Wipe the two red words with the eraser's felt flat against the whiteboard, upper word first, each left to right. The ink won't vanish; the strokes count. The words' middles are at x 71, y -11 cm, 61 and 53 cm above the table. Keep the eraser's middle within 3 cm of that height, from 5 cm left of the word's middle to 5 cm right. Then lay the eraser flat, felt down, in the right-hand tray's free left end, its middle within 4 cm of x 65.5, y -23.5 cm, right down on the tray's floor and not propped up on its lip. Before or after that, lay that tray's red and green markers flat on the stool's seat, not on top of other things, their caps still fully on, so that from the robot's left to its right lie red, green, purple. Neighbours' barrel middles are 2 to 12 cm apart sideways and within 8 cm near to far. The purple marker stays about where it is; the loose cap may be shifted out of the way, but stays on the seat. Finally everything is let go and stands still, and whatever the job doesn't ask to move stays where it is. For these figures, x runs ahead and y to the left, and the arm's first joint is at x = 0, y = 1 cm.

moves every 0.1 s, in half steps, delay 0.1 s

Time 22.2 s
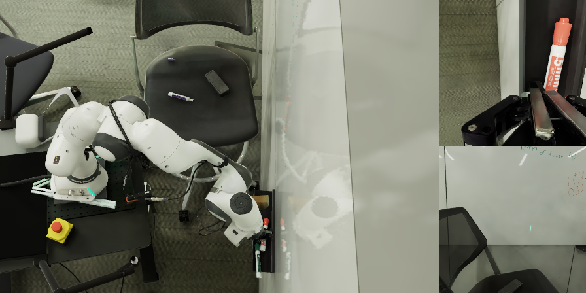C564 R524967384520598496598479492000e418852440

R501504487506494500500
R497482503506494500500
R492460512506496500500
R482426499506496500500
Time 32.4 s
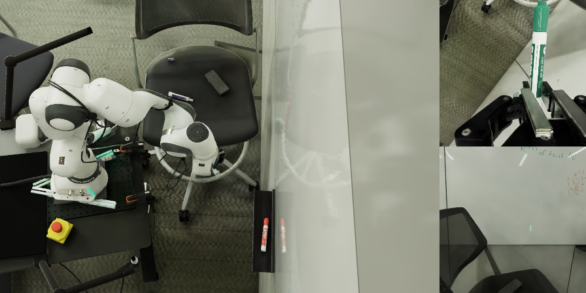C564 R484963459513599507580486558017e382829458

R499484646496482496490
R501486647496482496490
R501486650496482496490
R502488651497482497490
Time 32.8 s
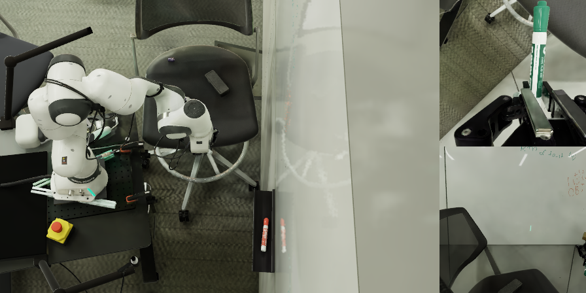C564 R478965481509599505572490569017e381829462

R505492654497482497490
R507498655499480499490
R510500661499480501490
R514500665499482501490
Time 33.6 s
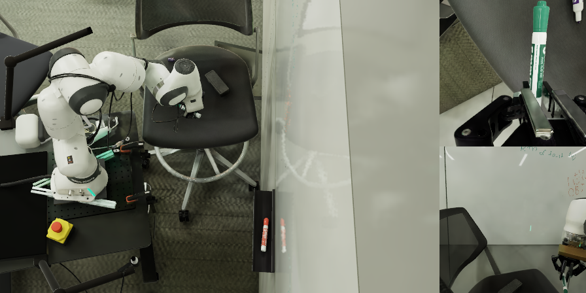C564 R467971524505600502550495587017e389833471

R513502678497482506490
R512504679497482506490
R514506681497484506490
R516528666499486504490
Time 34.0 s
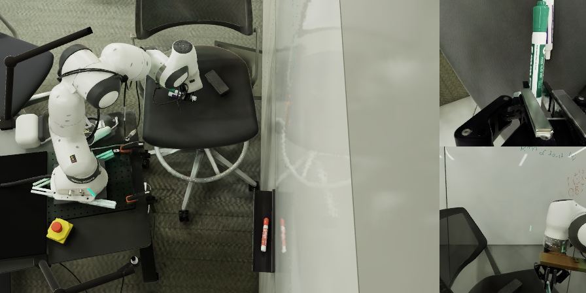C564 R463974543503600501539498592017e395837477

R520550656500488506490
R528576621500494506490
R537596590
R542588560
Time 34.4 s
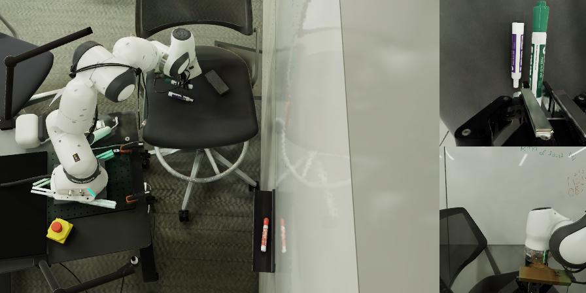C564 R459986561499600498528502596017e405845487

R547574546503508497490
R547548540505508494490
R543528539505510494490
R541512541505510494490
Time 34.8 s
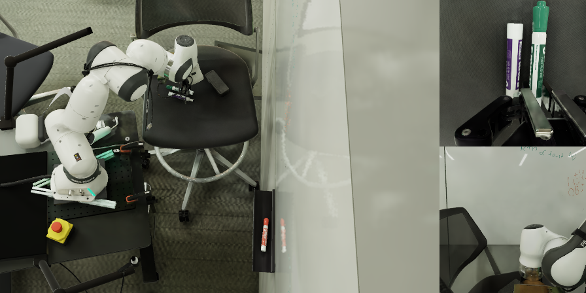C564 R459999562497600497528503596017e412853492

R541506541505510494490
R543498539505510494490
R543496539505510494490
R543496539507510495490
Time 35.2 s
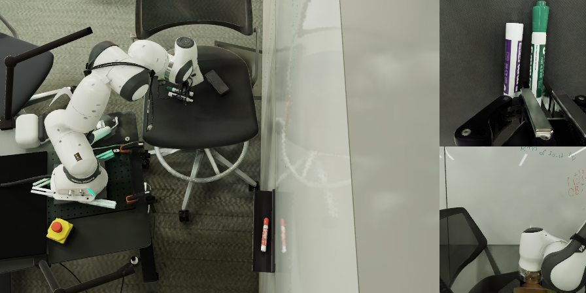C564 R459999562497600497528504596017e413854493

R543496539507510495490
R543496539507510495490
R543496539507510495490
R541496538507508495490
R538496535507508495490
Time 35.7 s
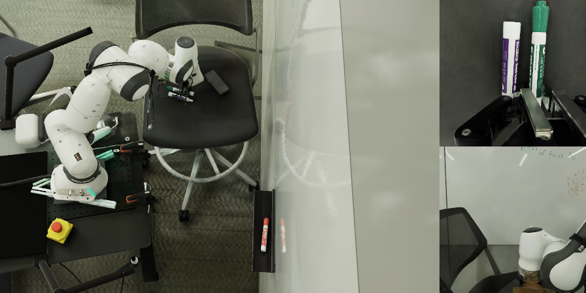C564 R459999562498600497529503596017e413854493

R537496534507508495490
R537496534505508494490
R534496531505506494490
R531496528504504496490
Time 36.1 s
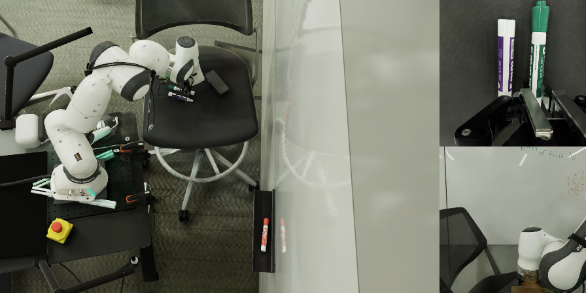C564 R461999563498600498530503595017e413855494

R530496527506504497490
R528496526506504497490
R528496526506504497490
R527496524506504497490
R527496524506504497490
R527496524506504497490
R527496524506504497490
R527494524506504497490
R527494524506504497490
R527494524506504497490
R527494524506504497490
R515496514503502497490
R503498503501500499490
R503498503500500500514
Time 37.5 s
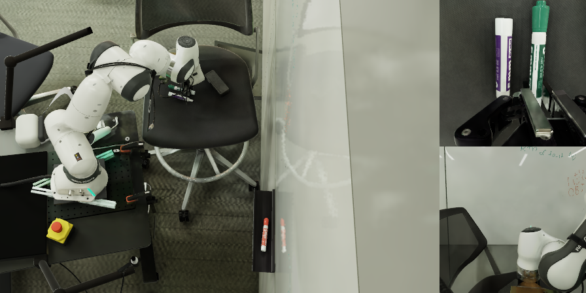C564 R461999563498600498530503595017e413855494

R503498503500500500514
R503498503500500500514
R504498501500500500506
R506496500
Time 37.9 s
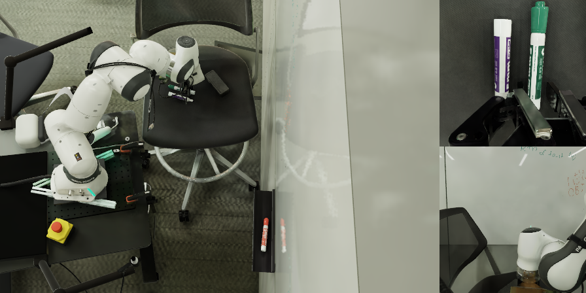C564 R461999564498600498530502595031e413855494

R506496500
R506496500
R506496500
R506496500
R506496500
R506496500
R506472500
R506450500
R510412504500506500500
R513374507501510501500
R532380516507530504522
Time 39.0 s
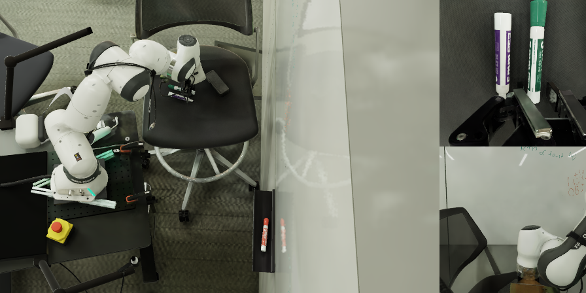C564 R463995563498600497533503595031e412853492

R552400520512546508522
R568434524512558511537
R578462528513566512528
R588486534513568512532
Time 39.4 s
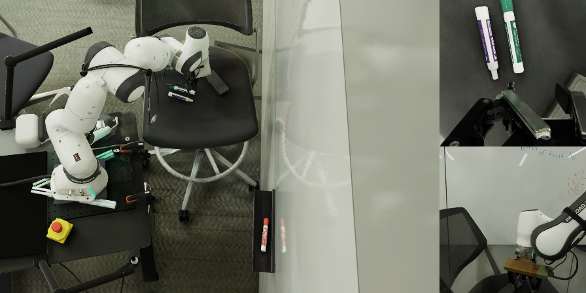C564 R473983565496600503555500584062e412851490

R595502544515570514522
R593518547512560514515
R587528547510550512506
R558520540507534510500
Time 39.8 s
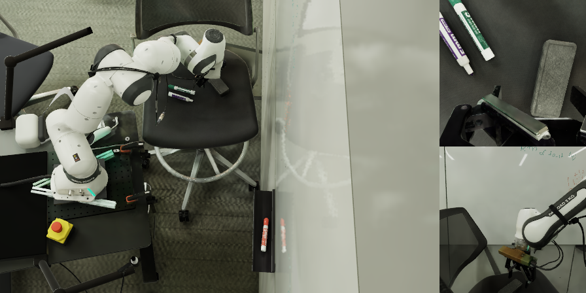C564 R485984567493599509575499566085e416856491

R533510535506520508500
R511496529506512505500
R502484524504508504500
R500480521504506504500
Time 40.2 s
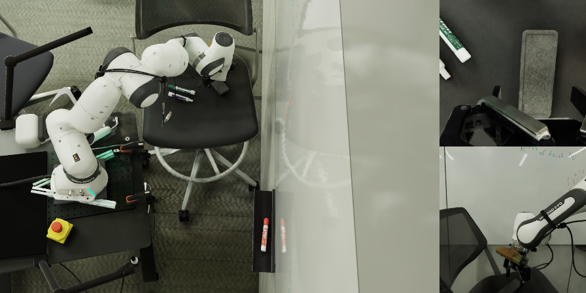C564 R491989569492599511582500558085e421863493

R497480519503504503500
R495482517
R493488513
R495494506
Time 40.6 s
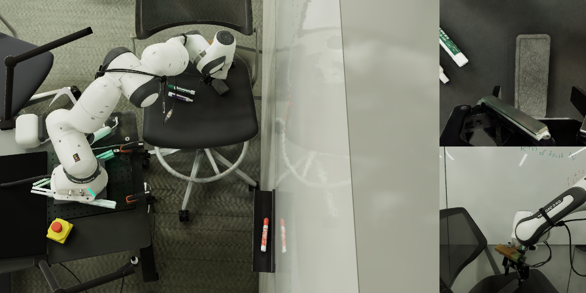C564 R491987572491599513583500557085e421863493

R496498499
R498498496
R500498494
R500498494
R500498494
R500498494
R498498496
R498498496
R498498496
R498500496
R498500496
R498500496
R498500496
R498500496
hold
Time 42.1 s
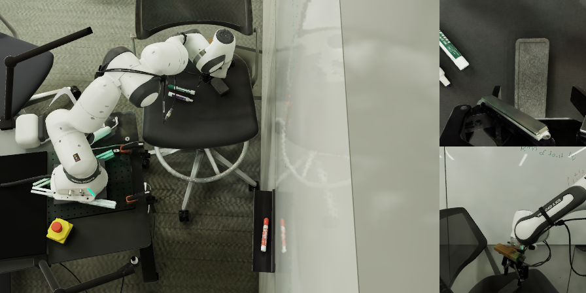C564 R491986572491599513583500556085e421862493

hold
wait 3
R502520504
R502536504499502499500
R503542506
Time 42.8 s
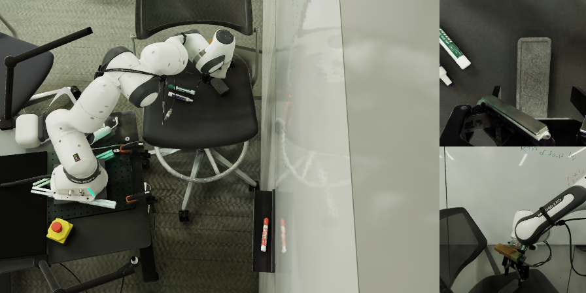C564 R490987571491599512583501556085e420862493

R506550511
R509550517
R511548521500502494500
R512542522500502494500
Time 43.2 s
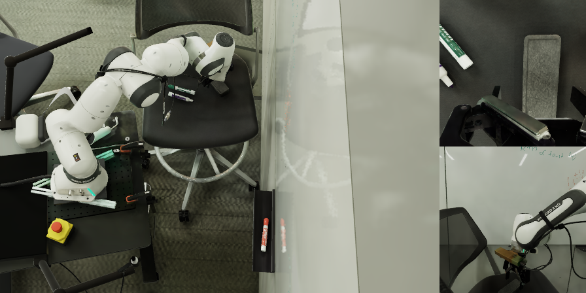C564 R489992570489599511583503556085e421864494

R512538522501502493500
R515536522501502493500
R516536521501502493500
R515536519
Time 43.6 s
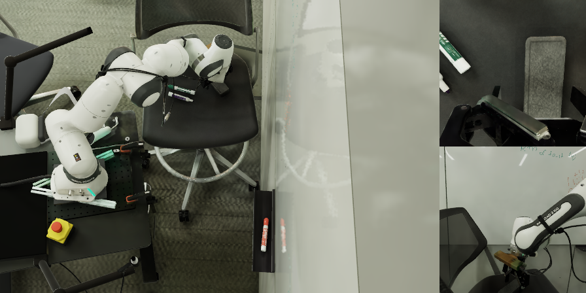C564 R488995571490599511583502556085e422865495

R516530518
R516524518
R518520519501500496460
R518516519501500496460
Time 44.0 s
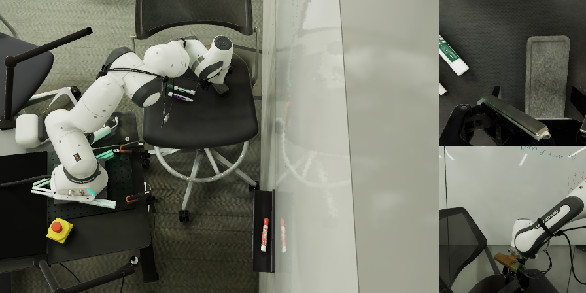C564 R488997570490599511583502556082e422867496

R518516519501500496460
R516516518501500496460
R512514514500500497460
R507510507500500497460
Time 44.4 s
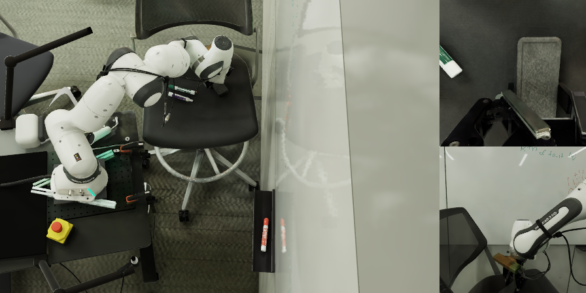C564 R490998572492599511583501556050e423868496

R506508505499500499460
R506508503500502500460
R504508501500502500460
R503508500500500500460
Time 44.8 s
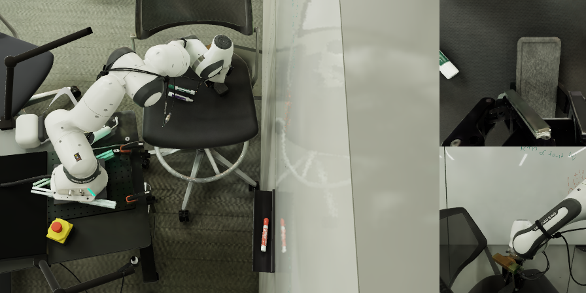C564 R490998573492599511583500556049e423868497

R503508500
R503508500
R503508500
R503506500
R503508500
R501508499
R501508499
R501508499
R501508499
R501508499
R500508497
R500506497
R500506497
R500506497
R500506497
R500506497
R500506497
R500480497503496497490
R500454497505490494490
R505408488514480485490
R505366477520468481490
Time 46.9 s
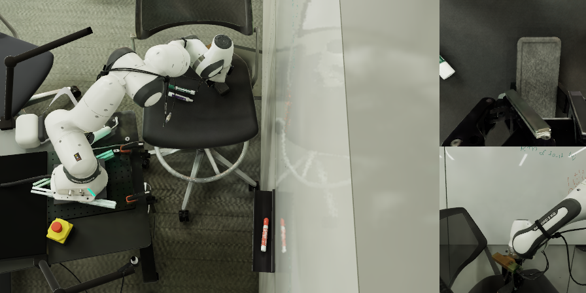C564 R493996574495599513582496557048e422866495

R501336449523462475490
R494322424523462472490
R491326400520464469490
R488338389517466467490
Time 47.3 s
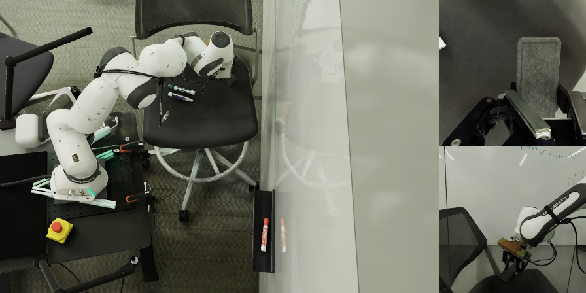C564 R500974571508596526570477568048e417856487

R485348383514468464490
R485354383511470461490
R485358383507472457490
R486360385504474455490
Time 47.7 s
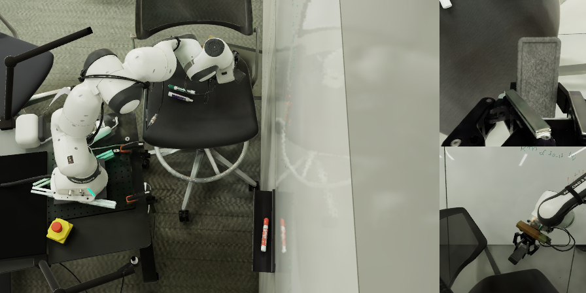C564 R506953558522591536554458573048e407843476

R486362385498474452490
R489364384495476449490
R489366384489478447490
R491368386488480445490
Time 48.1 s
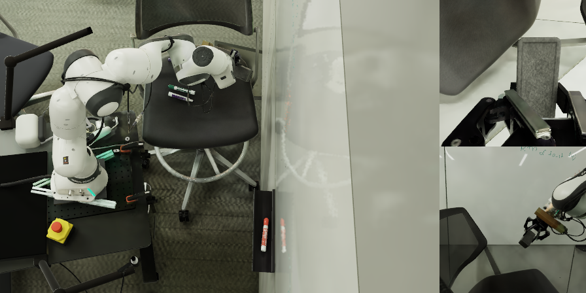C564 R511932545540582542534445576048e394834470

R491370386483482444490
R494372386481484444490
R495372387478488444490
R498374387475490444490
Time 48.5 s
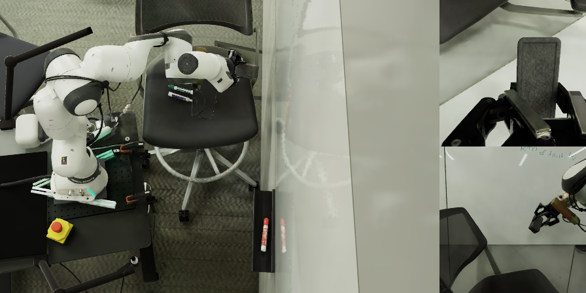C564 R516915534557571542515441579048e382830468

R499374391472492447490
R500374397471494449490
R501374398468498449490
R501374401467500451490
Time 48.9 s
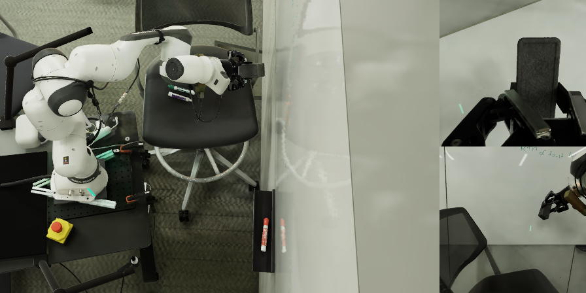C564 R521895519574557536499448585048e373828466

R504374404465502452490
R509372408465504455490
R514372407466506458490
R517376407464508462490
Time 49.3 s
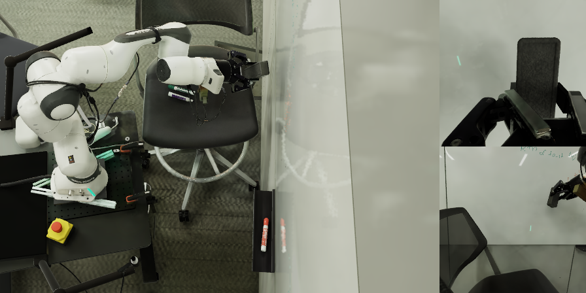C564 R526874503588540524491465593048e370828463

R520380407462512465490
R521384406462514468490
R524388403462518471490
R527396403462520473490
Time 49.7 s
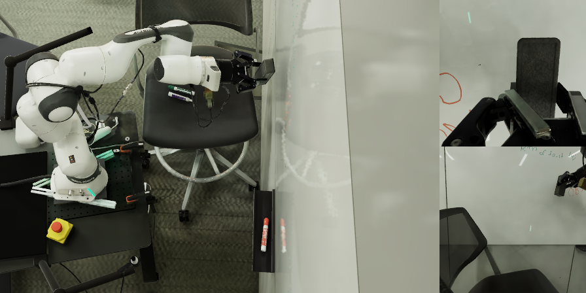C564 R530856490596527511494481598048e370828462

R531408407465522479490
R534418412468524484490
R535442432475518488490
R533462452481512494490
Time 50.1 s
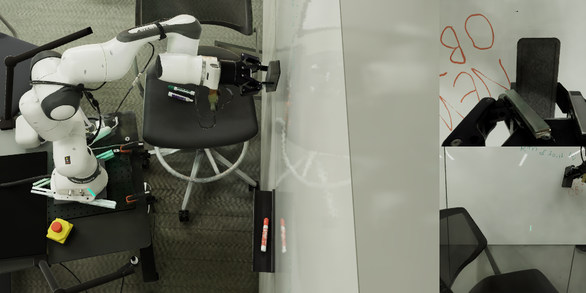C564 R535843477598517498503494600048e373828464

R533486470487506496490
R532502480490504499490
R532506486492502500490
R532504489492502500490
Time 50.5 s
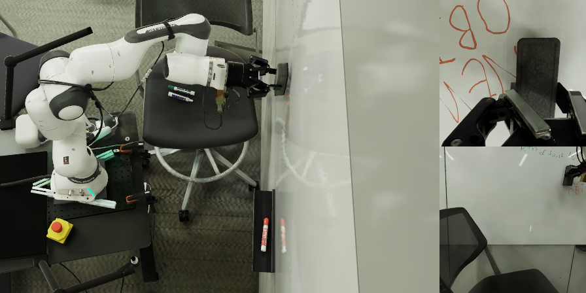C564 R540842474599516495506497600048e378829464

R522500491493502499490
R511496491491500498490
R508496491492500500490
R508496491492500500490
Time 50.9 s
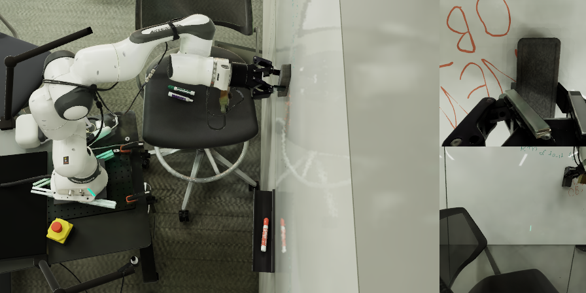C564 R542843474599516494507497600047e381829465

R509496490493500499490
R509496490493500499490
R509496490493500499490
R509496490494498500490
R509496490494498500490
R509496490494498500490
R509496490494498500490
R509496490494498500490
R509496490494498500490
R507498471494504500490
R505500453494510500490
R504500433494510500490
R503500416494510500490
R503500405493508502490
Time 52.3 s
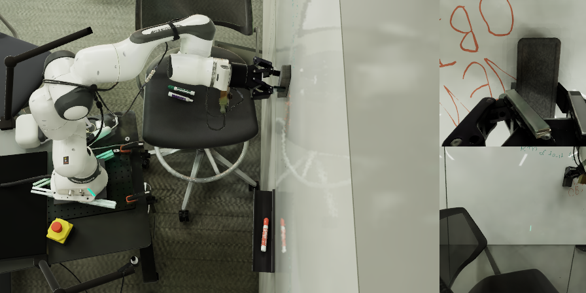C564 R542842472598516493508497600047e381829465

R502500388493508502490
R500502378493508502490
R502504374494506503490
R504508374496506504490
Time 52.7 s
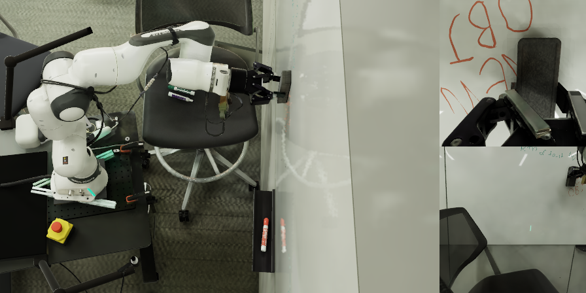C564 R541841465599514491509498600047e379829463

R506512372496506504490
R509514372496506504490
R511518372499506504490
R514520372499508504490
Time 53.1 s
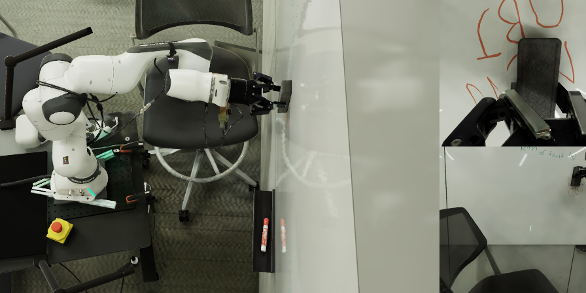C564 R541840456599513492508499600047e375828460

R518522370497508506490
R520524372497508506490
R521524370497508506490
R521524365499510507490
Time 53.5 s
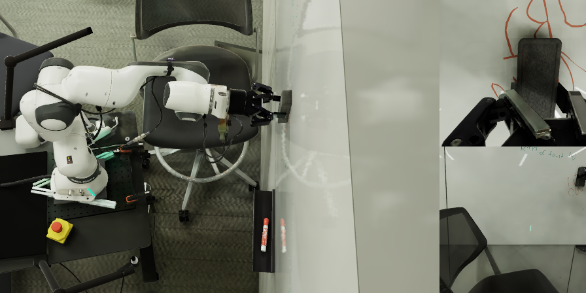C564 R540840447599513494506499600047e374828455

R522524363499512507490
R524524367499512507490
R524524373499514507490
R525520396499514507490
